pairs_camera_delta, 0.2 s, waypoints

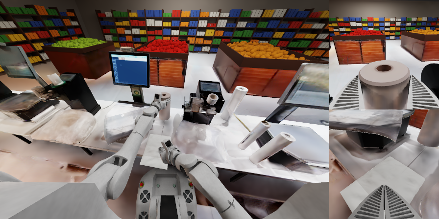R -31 279 704, -41 15 90, 81 -38 44, 0. L -8 -101 882, 25 -41 88, 97 18 -19, 111. Base. Camera 775, 1 -75 -66

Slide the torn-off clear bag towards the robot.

R: position x=+5 y=-5 z=-5 | L: position x=+0 y=-2 z=-1 rotation rx=+0.3 ry=+0.0 rz=-0.1 grip=-40
